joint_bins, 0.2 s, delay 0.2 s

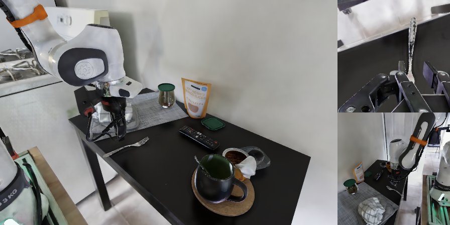R joints -4 -9 12 -170 5 162 21, 323 40 82, 0 1 -100, 31 95 1, 29. Camera 88 -417 480, 62 58 -53, 69 -72 1

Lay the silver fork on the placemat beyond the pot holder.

127 128 129 128 128 128 128 90
